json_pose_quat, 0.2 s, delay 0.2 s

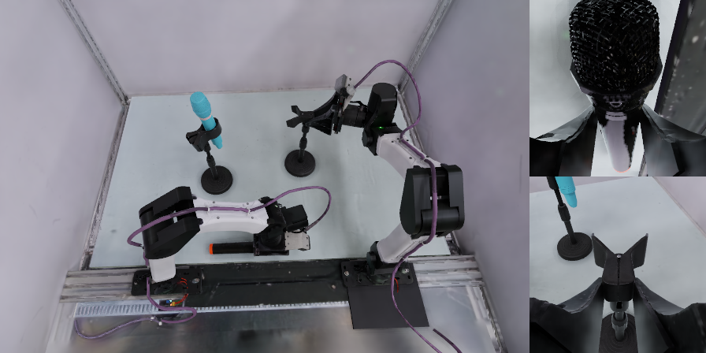R 391 -130 255, 30 95 -6, 95 -30 -1, 26. L 90 32 23, 0 -2 -100, -100 3 0, 36. Camera -181 15 937, 49 -1 -87, -4 -100 -1
{"right": {"position": [0.391, -0.130, 0.255], "rotation": [0.407, -0.591, -0.427, -0.551], "gripper": 0.026}, "left": {"position": [0.090, 0.032, 0.023], "rotation": [0.007, 0.697, -0.717, 0.006], "gripper": 0.036}}

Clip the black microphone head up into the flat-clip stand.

{"right": {"gripper": 0.000}, "left": {"position": [0.114, 0.017, 0.072], "rotation": [0.040, 0.712, -0.695, 0.092], "gripper": 0.000}}
